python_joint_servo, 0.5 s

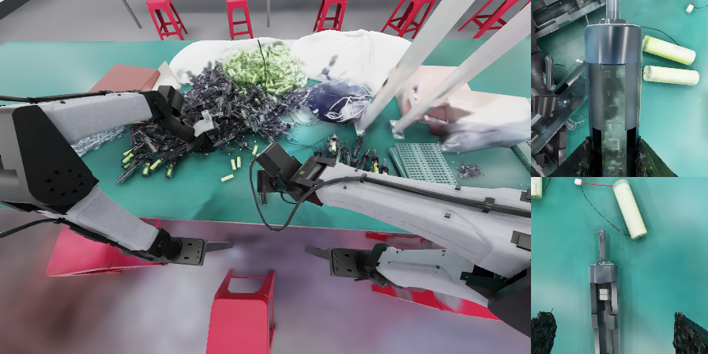R joints 54 96 58 -25 3 46, 237 0 78, 32 34 -88, 17 -94 -30, 70. L joints 0 108 76 -51 27 63, 369 233 80, 10 -46 -88, -91 -40 10, 24. Camera 48 -14 563, 39 5 -92, 6 -100 -3
right.servo_j([0.941, 1.669, 1.020, -0.433, 0.052, 0.804])
right.gripper.move(0.070)
left.servo_j([0.005, 1.891, 1.333, -0.888, 0.472, 1.097])
left.gripper.move(0.024)

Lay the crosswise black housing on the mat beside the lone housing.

right.servo_j([0.778, 1.412, 0.735, 0.047, -0.233, 0.874])
left.servo_j([-0.032, 1.865, 1.346, -1.044, 0.898, 0.820])
left.gripper.move(0.000)
